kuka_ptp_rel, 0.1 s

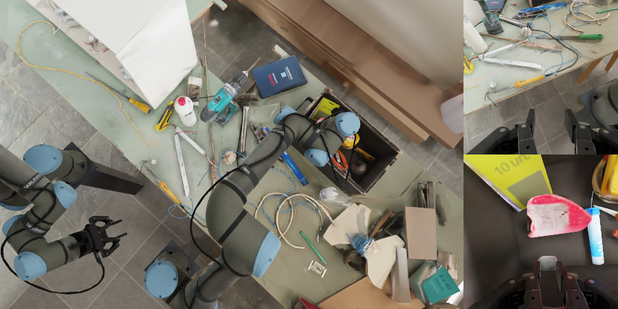R joints -88 -134 -63 -73 101 11, 770 -360 95, 0 17 -99, -15 -97 -17, 25. L joints -178 -74 -131 -52 124 -60, 27 -85 231, 58 -21 -79, -41 -91 -6, 44. Camera 324 -338 1374, 13 12 -98, 68 -74 0

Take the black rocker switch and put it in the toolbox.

R: PTP_REL {A1 -0.04, A2 -0.52, A3 -0.49, A4 1.03, A5 0.00, A6 -0.04}
R: GRIP(0.0)
L: GRIP(43.5)
